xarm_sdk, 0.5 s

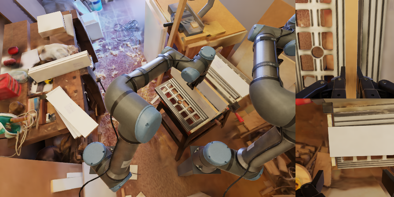R 495 -640 278, -1 0 -100, 87 50 0, 87. L 417 -254 164, 1 0 -100, 54 -84 0, 17. Camera -151 26 1063, 48 1 -88, 0 -100 -1
right.set_servo_cartesian([495.3, -639.6, 278.1, -179.8, -0.3, 119.8])
right.set_gripper_position(846)
left.set_servo_cartesian([416.5, -253.7, 164.4, 179.8, -0.3, 32.4])
left.set_gripper_position(162)

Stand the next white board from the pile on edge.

right.set_servo_cartesian([495.3, -639.6, 278.0, -179.8, -0.2, 119.8])
right.set_gripper_position(847)
left.set_servo_cartesian([417.0, -254.0, 139.4, 179.7, -0.2, 32.4])
left.set_gripper_position(427)
